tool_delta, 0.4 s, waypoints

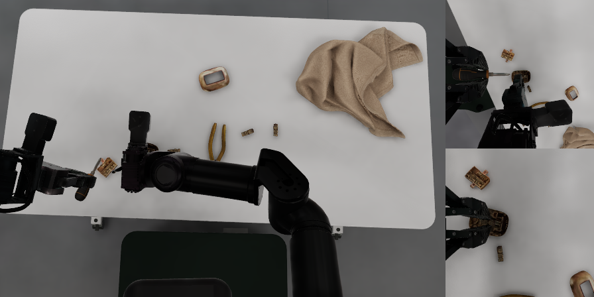R -203 1268 225, -5 96 26, 100 7 -4, 11. L -311 1104 149, 37 92 11, 89 -32 -31, 18. Camera 1291, 0 98 20, 100 0 0

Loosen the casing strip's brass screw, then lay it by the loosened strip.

R513495451531528468489 L500500500501500500482
